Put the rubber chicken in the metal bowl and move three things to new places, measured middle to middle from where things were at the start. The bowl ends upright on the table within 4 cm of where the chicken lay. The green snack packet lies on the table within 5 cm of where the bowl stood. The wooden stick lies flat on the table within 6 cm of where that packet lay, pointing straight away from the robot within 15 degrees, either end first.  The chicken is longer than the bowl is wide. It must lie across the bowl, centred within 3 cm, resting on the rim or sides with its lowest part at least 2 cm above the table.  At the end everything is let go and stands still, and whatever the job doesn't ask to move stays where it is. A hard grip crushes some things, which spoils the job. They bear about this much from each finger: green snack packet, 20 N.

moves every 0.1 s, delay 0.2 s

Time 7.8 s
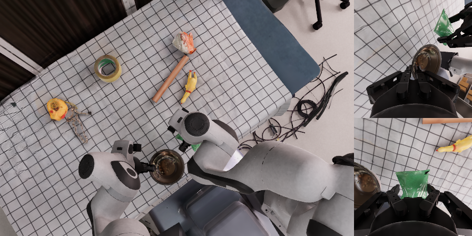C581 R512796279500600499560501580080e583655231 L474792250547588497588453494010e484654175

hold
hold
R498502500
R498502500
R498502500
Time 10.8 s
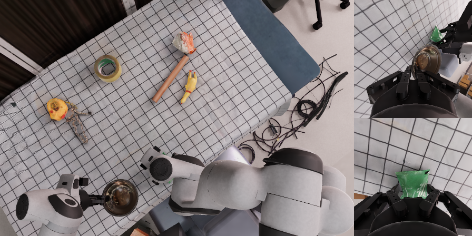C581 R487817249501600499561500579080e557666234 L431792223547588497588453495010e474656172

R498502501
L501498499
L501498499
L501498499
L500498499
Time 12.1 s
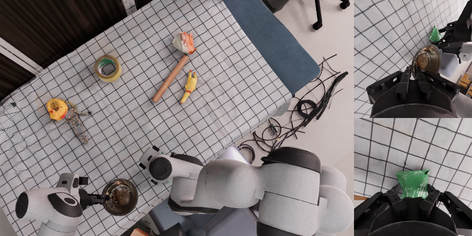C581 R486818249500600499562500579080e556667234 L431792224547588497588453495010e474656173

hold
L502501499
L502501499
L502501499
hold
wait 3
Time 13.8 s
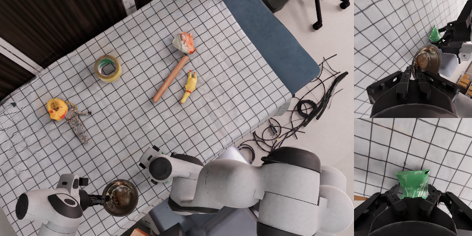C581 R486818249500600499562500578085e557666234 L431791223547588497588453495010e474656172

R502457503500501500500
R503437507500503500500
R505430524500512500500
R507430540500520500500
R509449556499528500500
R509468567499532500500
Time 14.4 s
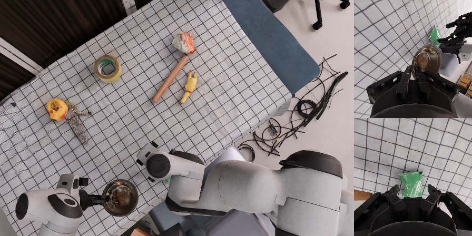C581 R485803253500600501567500575085e565661232 L431791223547588497588453495010e474656172

R507486572498535499500
R505497573497536499500
R501502572497537499500
R497505572497537499500
R495506573497537499500
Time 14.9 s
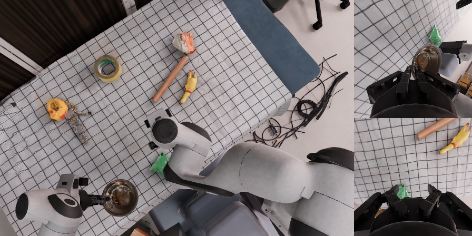C581 R490791279499600502591500542085e573659234 L431791223547588497588453495010e474656172

R494506574497536499500
R493506575497536500500
R493506576497536500500
R493506576497537500500
R493507577498537499500
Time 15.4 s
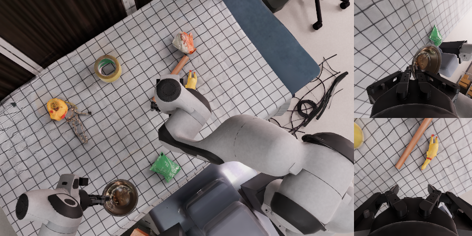C581 R493791307499600502600501496085e568663243 L431792223547588497588453495010e474656172

R492509573498535499500
R491510570498533500500
R489514555498526500500
R489516543498519500500
R488514525498511500500
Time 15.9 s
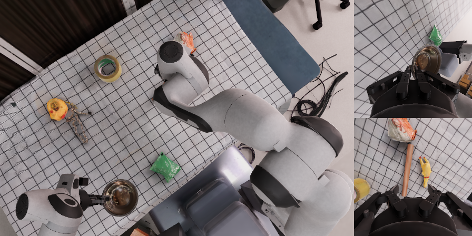C581 R495792334500600502588501453085e562671254 L431792223547588497588453495010e474656172

R488510512498506500500
R489505505498503500500
R490501502
R491500501
R492500500
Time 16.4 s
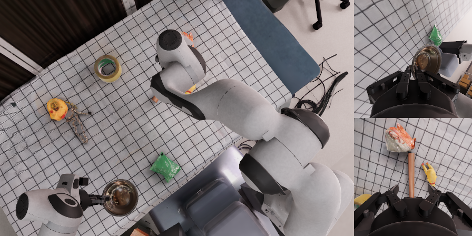C581 R494796343500600501581501442085e558677259 L431792223547588497588453495010e474656172

R493501500
R495502500
R498502500
hold
hold
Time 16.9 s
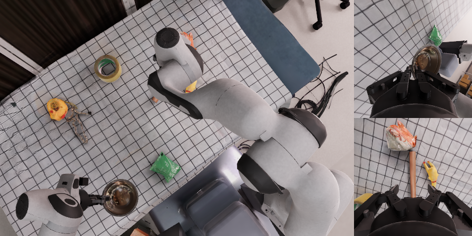C581 R492795343500600500580500441085e557678259 L431792223547588497588453495010e474656172

hold
hold
hold
hold
hold
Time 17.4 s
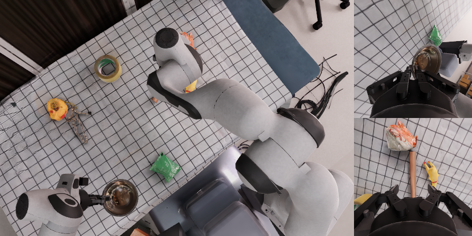C581 R492796343500600500581500441085e557678259 L431792223547588497588453495010e474656172

hold
R500505499500500500473
R499512498500500500473
R499527498500500500477
R498541498500500501486
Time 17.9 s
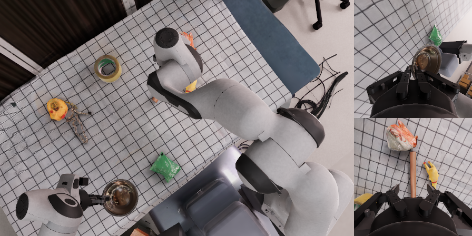C581 R492796343500600500581500441076e556679260 L431792223547588497588453495010e474656172

R497546499
R496545500
R497537501
R496527502
R496518503
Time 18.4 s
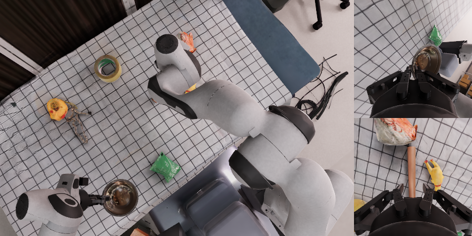C581 R493808342501600499581498441058e553683262 L431792223547588497588453495010e474656172

R495513503
R495509504
R495506504
R495505504
R495504504
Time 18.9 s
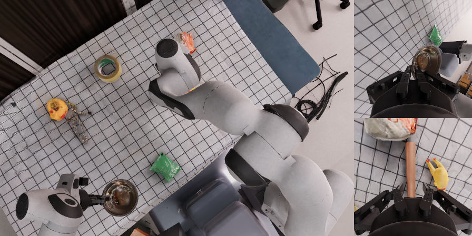C581 R493814341502600499581498441058e551686263 L431792223547588497588453495010e474656172

R495504504
R495504504
R496504503
R498503502
R499502501
hold
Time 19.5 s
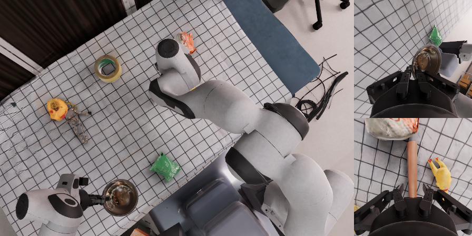C581 R492815342500600500581500441058e552686264 L431792223547588497588453495010e474656172

hold
hold
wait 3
R501499500500500499460
R501499500500500499460
R501499500500500499460
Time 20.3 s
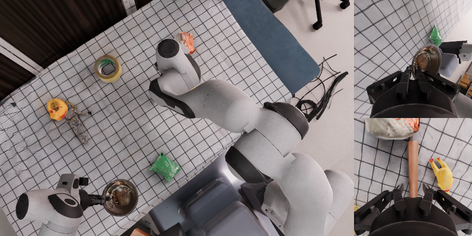C581 R491815342499600500581501441056e552687265 L431792223547588497588453495010e474656172

R501499499500500499460
R501499499500500499466
R501499499500500499475
R501493499500500499475
R501487499500500499475
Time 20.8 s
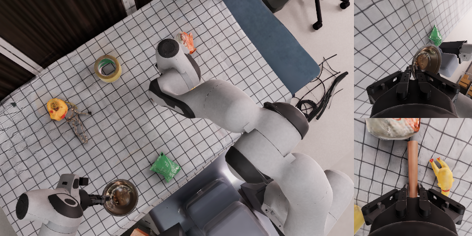C581 R491815342499600500581501441025e552687264 L431792223547588497588453495010e474656172

R501470499
R502455499
R503441498
R504434497
R505443496
R506455495
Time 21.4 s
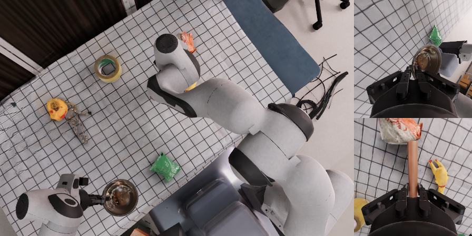C581 R490805343499600500582501442025e554683263 L431792223547588497588453495010e474656172

R507474495
R507488495500502498490
R507496495500502498490
R506498495500502498490
R506498495500502498490
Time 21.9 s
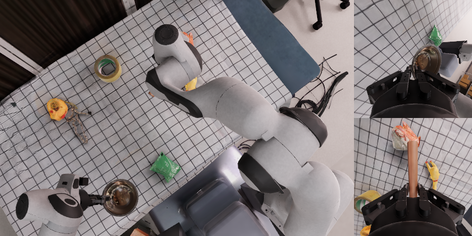C581 R490792343498600500582501443025e558677260 L431792223547588497588453495010e474656172

R506498496500502498490
R505497496
R504497496
R503496497
R502496498
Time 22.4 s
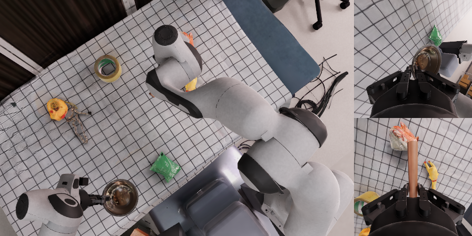C581 R491793343500600499581500441025e558677259 L431792223547588497588453495010e474656172

R501497499
hold
hold
hold
hold
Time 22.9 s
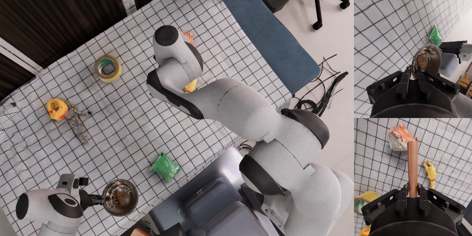C581 R492791342500600499581500441025e558676258 L431792223547588497588453495010e474656172

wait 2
R502501494500496500490
R504501487500492500490
R509501470500482500490
R512499456500473501490
R516497443501465502490
R519496434501461503490
R522495430500458503490
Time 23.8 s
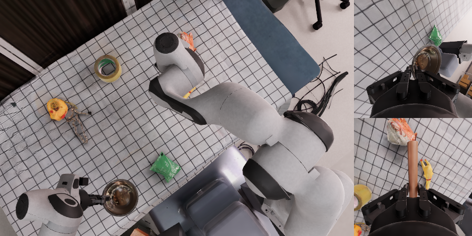C581 R494793335502600499589497455025e561673256 L431792223547588497588453495010e474656172

R525494428500457503490
R526495429501456503490
R526495430501456503490
R525502431501457504490
R524508433501457504490
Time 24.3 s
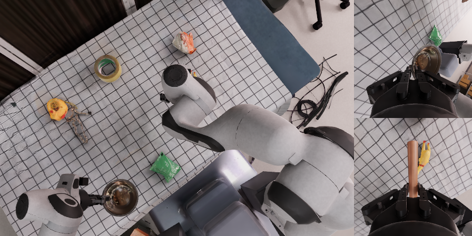C581 R501793310503600498600497504025e570663245 L431792223547588497588453495010e474656172

R521523442501462503490
R518536452501467503490
R511542470501478503490
R505543485501486503490
R499537497501492502490
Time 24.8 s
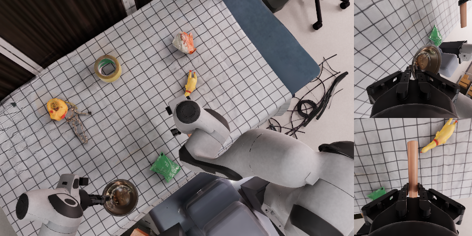C581 R509800286502600498587499549025e576658238 L431792223547588497588453495010e474656172

R495532504501495502490
R492525506501497502490
R491520507501498502490
R491514507
R491509508
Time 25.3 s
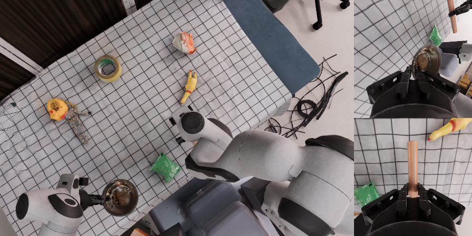C581 R512811282502600499583499556025e571661241 L431792223547588497588453495010e474656172

R491506508
R490504508
R490504509
R491504508
R492504507
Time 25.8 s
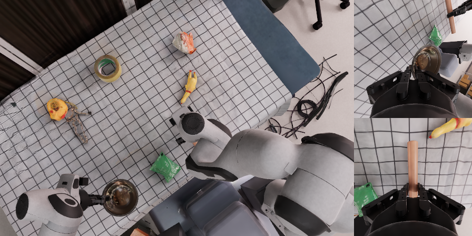C581 R511813282502600499583499556025e570662242 L431792223547588497588453495010e474656172

R495504505
R498503504
R500501502
hold
R502499501
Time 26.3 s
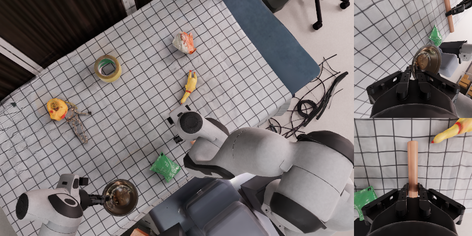C581 R509814284500600500582500557025e568663243 L431792223547588497588453495010e474656172

R501498500
R501498500
R501498499
R501498499
R500498499
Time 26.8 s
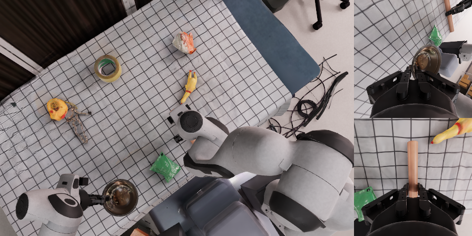C581 R509815284500600500582500557025e568663244 L431792223547588497588453495010e474656172

R500498499
R500498499
R500498499500500500540
R500498499500500500540
R500498499500500500540
R501498499500500500536
R501490498500500500527
R502481498500500500517
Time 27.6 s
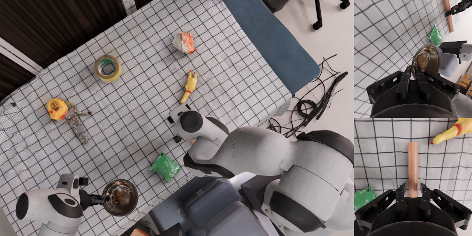C581 R509814284500600500582500557048e569663243 L431792223547588497588453495010e474656172

R503460502499502500508
R505442506499505499500
R506440526499516499500
R506444543499526500500
R505464558498535500500
